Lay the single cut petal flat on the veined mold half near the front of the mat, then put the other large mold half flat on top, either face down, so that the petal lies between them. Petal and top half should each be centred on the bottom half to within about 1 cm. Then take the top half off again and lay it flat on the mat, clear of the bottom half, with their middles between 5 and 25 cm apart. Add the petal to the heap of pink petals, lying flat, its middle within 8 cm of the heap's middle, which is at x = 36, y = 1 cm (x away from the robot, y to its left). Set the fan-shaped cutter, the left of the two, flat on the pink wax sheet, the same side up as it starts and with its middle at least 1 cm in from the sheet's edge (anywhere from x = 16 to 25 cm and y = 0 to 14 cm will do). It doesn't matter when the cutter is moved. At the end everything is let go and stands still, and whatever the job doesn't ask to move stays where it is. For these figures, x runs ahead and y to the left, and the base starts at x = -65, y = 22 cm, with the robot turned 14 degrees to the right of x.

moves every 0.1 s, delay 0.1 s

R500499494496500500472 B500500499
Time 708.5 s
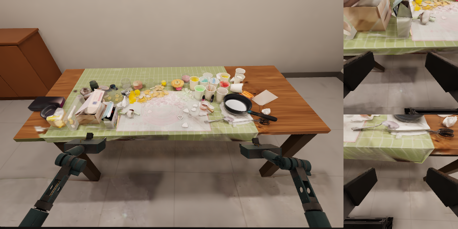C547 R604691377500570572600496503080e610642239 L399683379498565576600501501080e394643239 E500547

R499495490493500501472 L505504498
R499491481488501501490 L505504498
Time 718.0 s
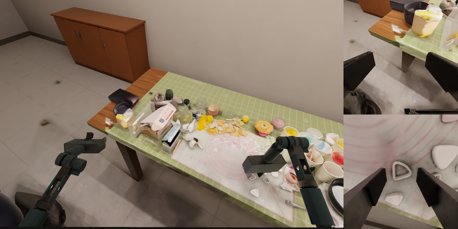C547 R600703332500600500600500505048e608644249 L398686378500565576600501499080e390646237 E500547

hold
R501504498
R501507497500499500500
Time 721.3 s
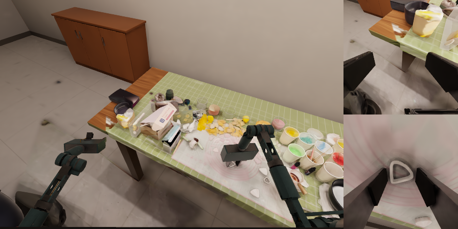C547 R579707349501600499600499507044e595639266 L398686378500565576600501499080e390646237 E500547

R500493500
R500487500
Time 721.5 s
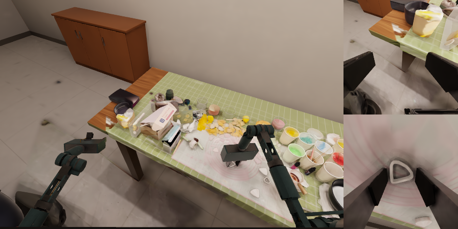C547 R579707349501600499600499507044e595639266 L398686378500565576600501499080e390646237 E500547

R494485508
R488485515
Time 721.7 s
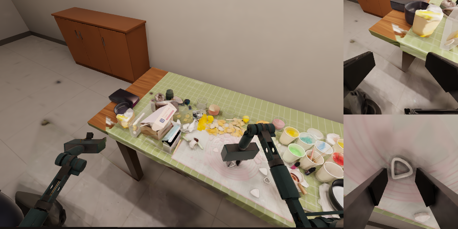C547 R579704349501600499600499507044e594639267 L398686378500565576600501499080e390646237 E500547

R478492526
R471501533
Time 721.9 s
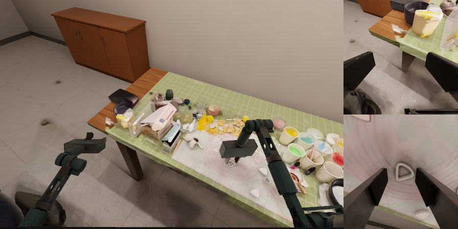C547 R577702351501600499600499507044e593638269 L398686378500565576600501499080e390646237 E500547

R467504535
R467504536500498500500
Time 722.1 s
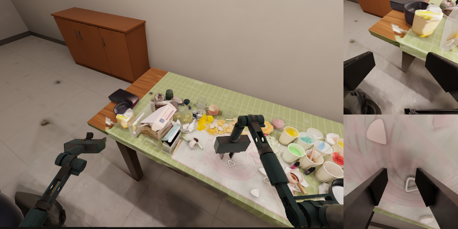C547 R570703360501600499600499507044e588633277 L398686378500565576600501499080e390646237 E500547

R474506528
R482507520
